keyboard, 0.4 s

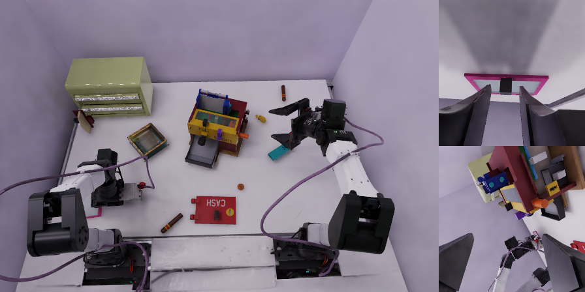R 191 730 520, -60 49 64, 19 86 -48, 87. L -418 937 326, -25 97 -3, 16 2 -99, 36. Camera 958, 1 86 51, 100 -1 0

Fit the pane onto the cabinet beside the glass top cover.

-
